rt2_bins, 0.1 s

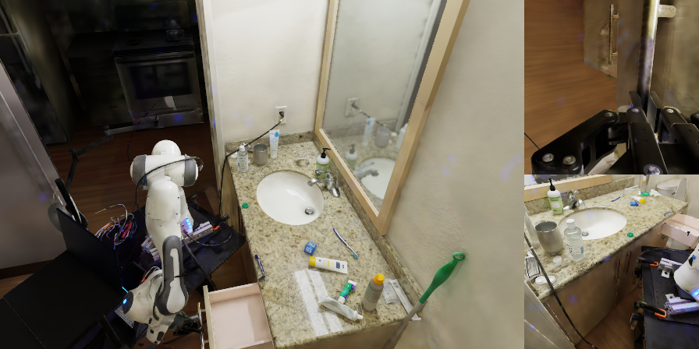R 465 -283 -78, 35 46 -81, 48 65 58, 12. Camera 1041 -589 1211, -49 58 -64, 76 64 0

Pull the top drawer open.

0 128 128 128 128 128 128 255
